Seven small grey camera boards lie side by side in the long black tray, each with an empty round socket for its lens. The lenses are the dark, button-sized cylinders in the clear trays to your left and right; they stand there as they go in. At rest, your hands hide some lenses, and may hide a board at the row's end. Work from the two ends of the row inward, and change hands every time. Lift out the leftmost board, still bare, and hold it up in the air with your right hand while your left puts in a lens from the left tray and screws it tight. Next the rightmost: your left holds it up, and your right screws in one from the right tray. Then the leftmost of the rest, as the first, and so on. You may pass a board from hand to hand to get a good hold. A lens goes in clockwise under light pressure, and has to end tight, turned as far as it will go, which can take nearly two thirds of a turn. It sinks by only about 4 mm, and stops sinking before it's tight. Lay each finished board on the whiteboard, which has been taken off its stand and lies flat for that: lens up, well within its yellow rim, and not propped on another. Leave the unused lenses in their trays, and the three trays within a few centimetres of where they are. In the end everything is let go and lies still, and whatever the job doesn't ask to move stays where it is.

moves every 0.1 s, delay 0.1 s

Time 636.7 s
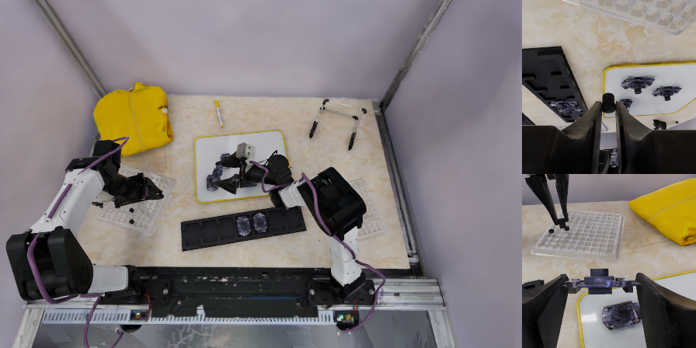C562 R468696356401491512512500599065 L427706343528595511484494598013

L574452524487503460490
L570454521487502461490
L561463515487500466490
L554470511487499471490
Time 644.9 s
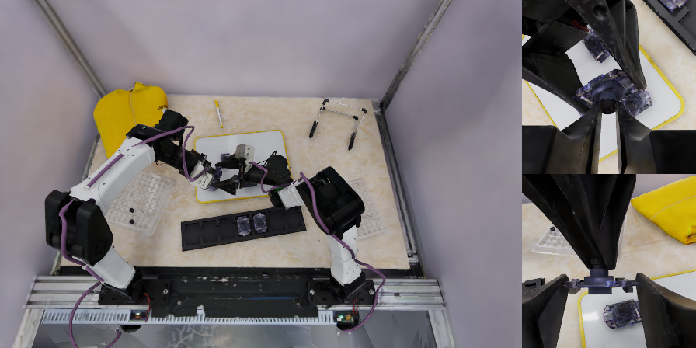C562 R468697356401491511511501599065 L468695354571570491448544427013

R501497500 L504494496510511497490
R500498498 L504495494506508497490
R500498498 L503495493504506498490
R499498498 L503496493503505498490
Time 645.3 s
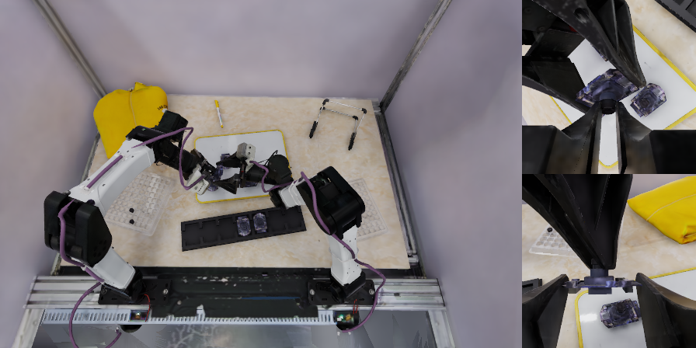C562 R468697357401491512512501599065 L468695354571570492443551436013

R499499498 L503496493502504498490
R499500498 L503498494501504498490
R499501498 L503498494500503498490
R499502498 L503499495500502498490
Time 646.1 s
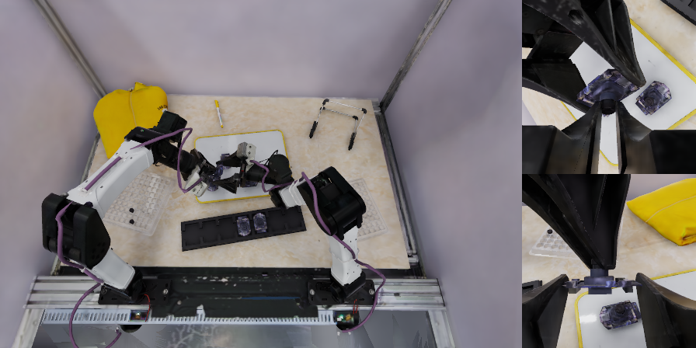C562 R468696357401490512512501599065 L468694354571570493441554439013

R499502498 L503499495498502498490
R499502498 L503499495
R500502498 L503499495
R500502498 L503499495
R500502498500499500524 L503499495
R499502498500499500524 L503499495
R499502498500499500523 L503499495
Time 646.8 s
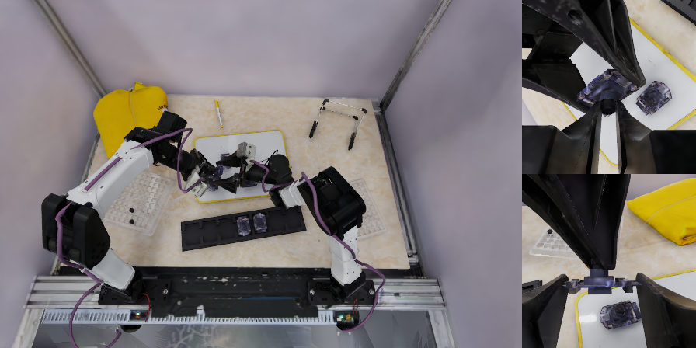C562 R468695356401489512512500599075 L469694354571569492440554441013

R503512500497500497500 L497499501
R506525503493501495500 L493499506499496501490
R506527503492501494500 L492499508500496501490
R505526502492501494500 L493499507500496501490
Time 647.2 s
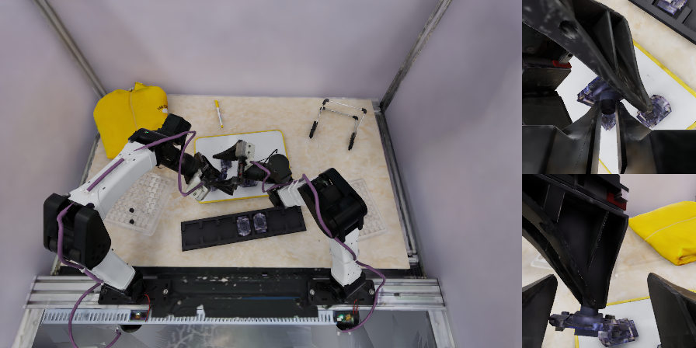C562 R467689355402485509510495599087 L471694351572568488439554442013

R504526501493501494500 L496499506
R503522500494500495500 L498499504
R505517499497500497500 L498498503
R508511499 L497496503
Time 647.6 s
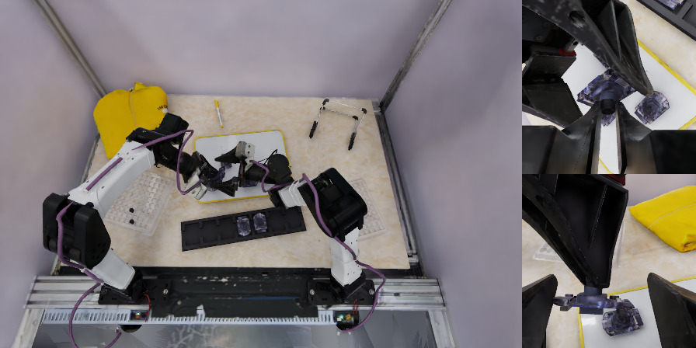C562 R468694356401489511511500599087 L470694352573568489440554440013

R516505498 L495494504499498501490
R521500498 L493492504499497501490
R525497496503500501500 L492489504498496501490
R526492495503500502500 L492488503498496501490
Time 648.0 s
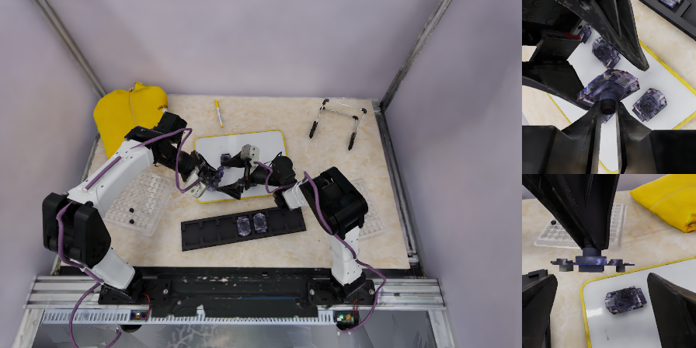C562 R473700355401494512512505599087 L469693352572568489441552438013

R524489491500504498500 L493492507499496504490
R522485488498509495500 L493497511500496507490
R518484484493516489500 L493509521501494515490
R516490485488522483500 L491520530503493523490
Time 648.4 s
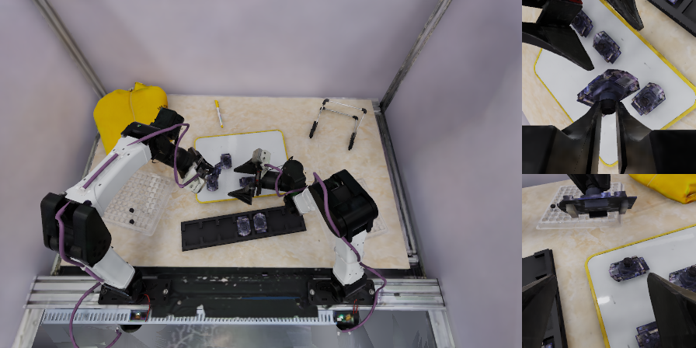C562 R482703352402500518518512598087 L467692354571570490442550435013

R516504483481529476460 L490529540505492531490
R519519481474533470460 L490534545507491536490
R527532479468538465461 L487535548508490540490
R533540479464541462487 L483535550509488541490
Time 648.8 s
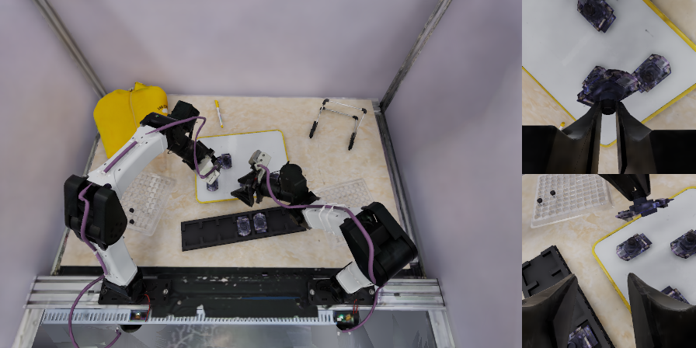C562 R485700345410523538542522588047 L467701365552585495435536433013

R537539480463543461492 L480534547509488540490
R538532481465544462500 L478533544508489538490
R539527481468542465500 L479529533506491532490
R539527480471540467500 L481525524504494527490
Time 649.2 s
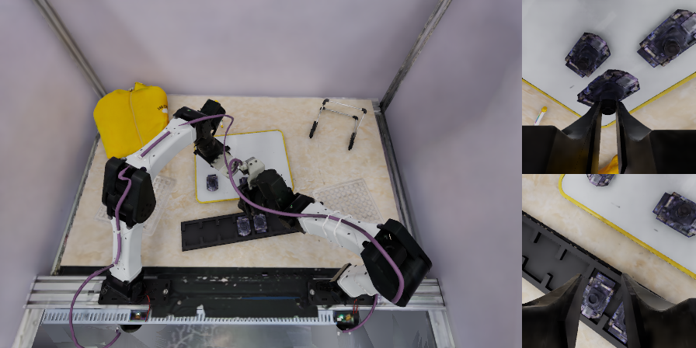C562 R491710337442566548577526558037 L465714379521598503432516428013

R536530481475534471500 L484520512502496520490
R532527481479530474500 L488515505501498514490
R523517486487521482500 L492512502500499510490
R513507493493515489500 L494511501500500508490
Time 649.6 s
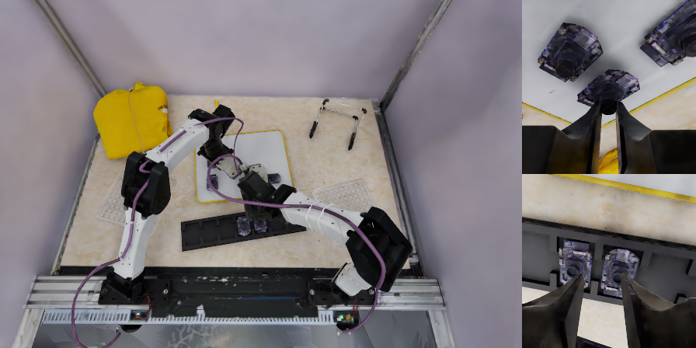C562 R500720331478590538596512526037 L462724383504600502434504425013

R506499498499509495500 L496510501500501507490
R500494502502505498500 L497507501500501506490
R496492505503503500500 L498502502501501505490
R495492506504502501500 L498502502501501505490
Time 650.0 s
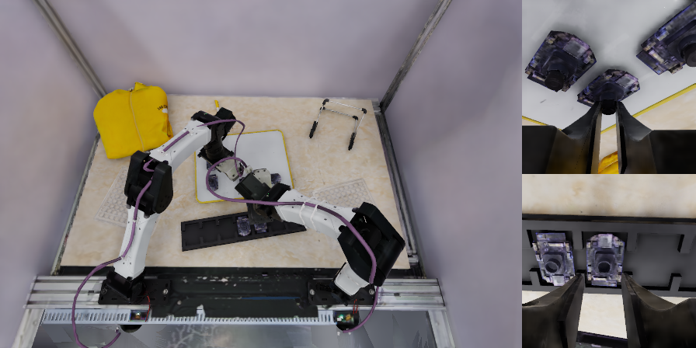C562 R504723328488593534598506517037 L461727382502600500434501425013

R494492506504502501500 L498502501501501505490
R494491506504501501500 L498502501501501505490
R494492506503501501500 L498502501501501505490
R495494504 L498502501501501505490
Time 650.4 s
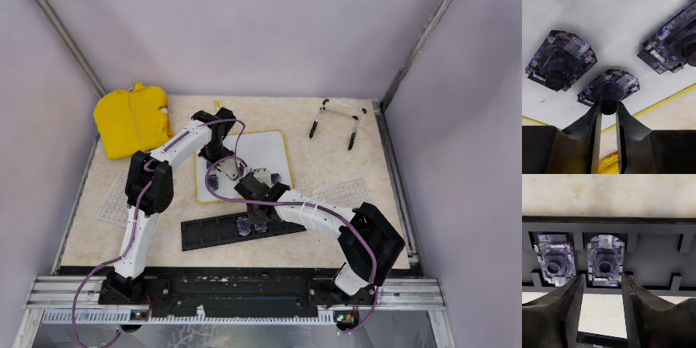C562 R503722329488593535599507516037 L461727383501600500434501425013

R499497502 L498502500501501504490
L498502500
L498501500
hold
